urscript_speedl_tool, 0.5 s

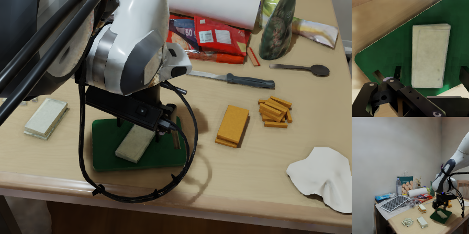R -22 709 576, 0 100 1, -92 -1 40, 82. Camera 743, 6 75 66, 100 -8 0

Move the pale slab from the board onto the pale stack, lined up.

speedl(in_tool([-0.001, 0.000, -0.020, 0.00, 0.00, 0.00]), a=5)
rq_move(19)
